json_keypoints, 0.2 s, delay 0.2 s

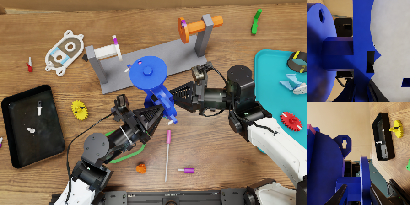R 278 5 240, 13 98 -16, -9 -14 -99, 24. L 231 37 268, 59 -80 6, 9 14 99, 13. Camera 30 42 908, 33 2 -94, -2 -100 -2
{"right": {"points": [262.6, -112.7, 258.9, 280.1, 8.0, 262.3, 276.2, 1.6, 218.4]}, "left": {"points": [159.9, 133.0, 261.1, 232.5, 38.8, 284.5, 229.5, 34.2, 251.7]}}

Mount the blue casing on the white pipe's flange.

{"right": {"points": [256.3, -156.0, 263.6, 275.1, -35.4, 266.5, 271.4, -41.9, 222.9]}, "left": {"points": [160.5, 133.2, 260.6, 233.6, 39.1, 278.1, 232.0, 36.3, 258.4]}}
